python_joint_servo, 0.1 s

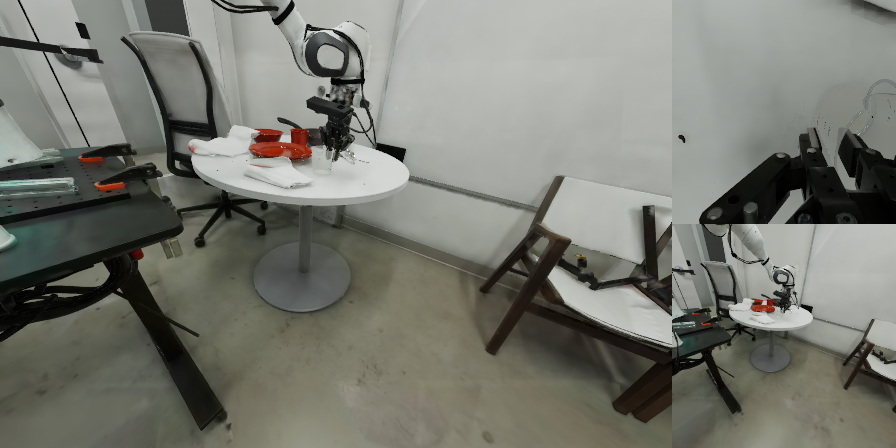R joints -15 55 -8 -77 16 129 -35, 682 -233 65, 0 12 -99, -10 99 12, 21. Camera 93 -708 257, 69 50 -52, 63 -77 11
arm.servo_j([-0.255, 0.966, -0.144, -1.347, 0.279, 2.259, -0.615])
arm.gripper.move(0.021)

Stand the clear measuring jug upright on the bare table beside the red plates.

arm.servo_j([-0.257, 0.958, -0.144, -1.352, 0.278, 2.244, -0.615])
arm.gripper.move(0.026)
